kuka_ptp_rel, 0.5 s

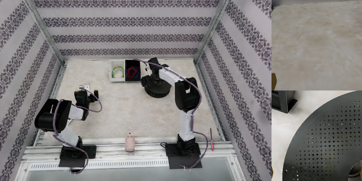R joints 19 117 90 -40 0 0, 453 -147 81, 37 12 -92, 32 -95 0, 93. L joints -5 93 20 50 -14 -1, 381 297 76, 91 13 -38, 10 -99 -9, 93. Camera -193 -11 916, 57 -3 -82, -3 -100 1

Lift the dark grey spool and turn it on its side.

R: PTP_REL {A1 0.07, A2 0.61, A3 -1.64, A4 2.24, A5 0.02, A6 0.07}
